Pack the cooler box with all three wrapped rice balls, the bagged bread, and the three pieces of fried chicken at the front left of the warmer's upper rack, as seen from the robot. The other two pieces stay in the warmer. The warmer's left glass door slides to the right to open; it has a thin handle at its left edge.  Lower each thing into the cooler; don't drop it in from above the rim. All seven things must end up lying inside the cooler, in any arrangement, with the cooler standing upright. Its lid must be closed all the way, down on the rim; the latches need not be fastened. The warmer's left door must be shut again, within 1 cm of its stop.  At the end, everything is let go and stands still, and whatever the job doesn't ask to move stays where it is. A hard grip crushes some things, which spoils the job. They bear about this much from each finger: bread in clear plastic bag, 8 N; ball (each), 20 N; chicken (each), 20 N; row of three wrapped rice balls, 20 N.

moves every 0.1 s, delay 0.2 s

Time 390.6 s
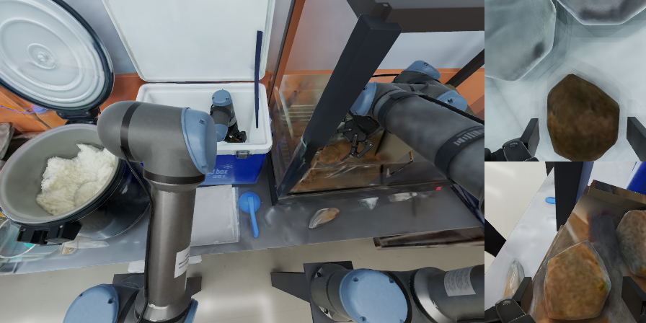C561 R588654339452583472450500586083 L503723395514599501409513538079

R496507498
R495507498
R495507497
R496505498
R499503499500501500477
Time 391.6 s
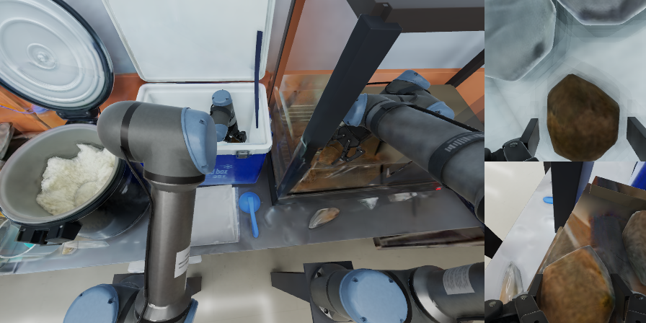C561 R586658337452583473450500587064 L503723395514599501409513538079

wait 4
R500498500
R500496500
R500490501
R500486502
R500483502
R500483501
R500483501
R500489501
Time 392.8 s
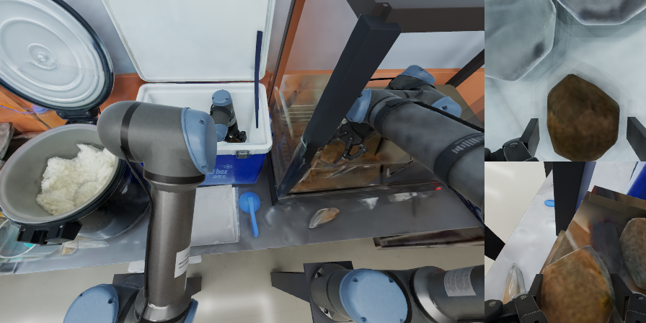C561 R586653337452583472450500587064 L503723395514599501409513538079

R500495501
hold
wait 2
R502498497501499500490
R509496485504497497490
R520494468508493494490
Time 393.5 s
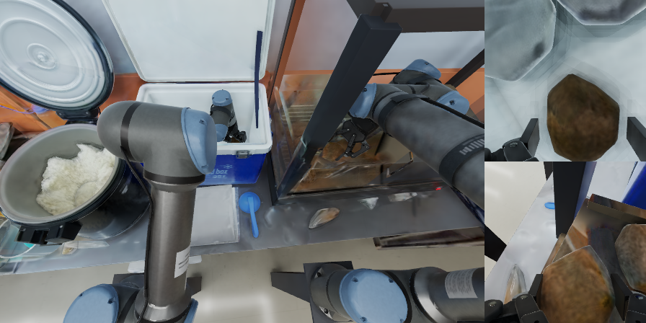C561 R586650337452583473450500587064 L503723395514599501409513538079

R531495451512490490490
R539497439515488487490
R544501432516488484490
R548507429517487482490
R549513431516487481490
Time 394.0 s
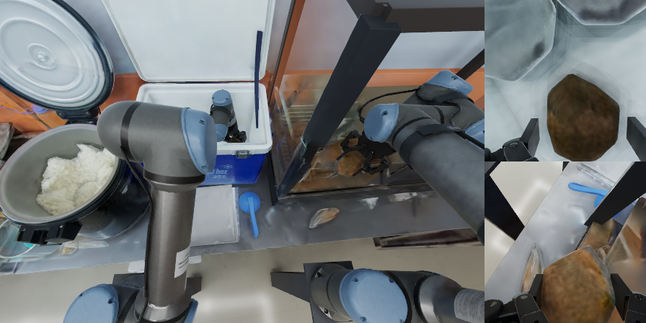C561 R599648316469594483438493578064 L503723395514599501409513538079

R548519436515487481490
R543521445512489483490
R537522455510491485490
R529519467507494488490
R519513480505496492490
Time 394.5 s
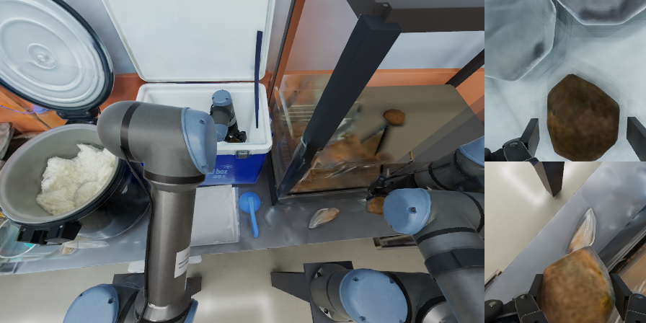C561 R619656289498600501423498564064 L503723395514599501409513538079

R508506491502499496490
R502502498
hold
hold
hold
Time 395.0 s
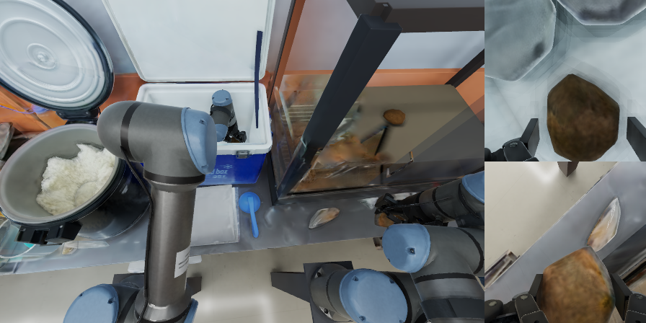C561 R623659284505600506422500562064 L503723395514599501409513538079

hold
R498505502499497500490
R490515511498489500490
R479531521495477500490
R466546527493466499490
R457558526491457499490
R450564519490451498490
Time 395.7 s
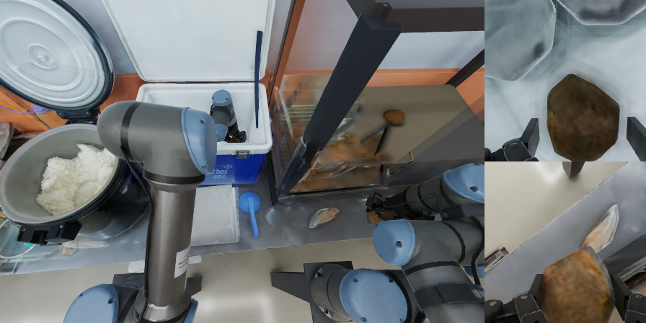C561 R617668290505600502409503542064 L503723395514599501409513538079

R448567508489447498490
R450565495489446498490
R458559485489448498490
R467550479490452498490
R477539478491459498490
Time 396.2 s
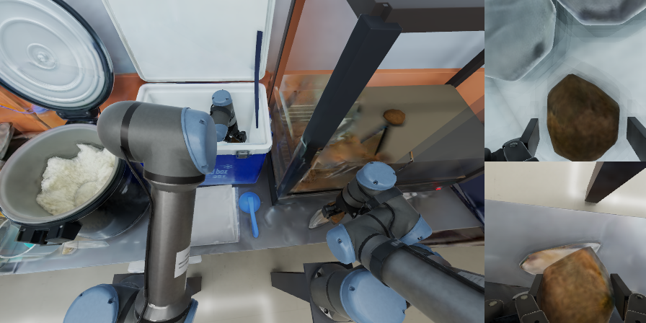C561 R595697293510599491407506463063 L503723395514599501409513538079

R486528481493468498490
R493516487495480498490
R497507494498491499490
R499501499
hold
